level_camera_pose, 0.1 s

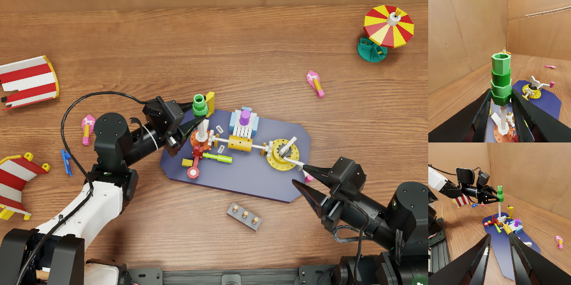R 159 633 156, -73 30 61, 64 1 77, 30. L -39 686 306, 82 12 57, 56 4 -82, 32. Camera 886, 0 94 33, 100 0 0
R540658289427530561564501577030 L490671327582512557556504418032

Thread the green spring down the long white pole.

R540658289426530561564501577030 L490678325580517557558500418000
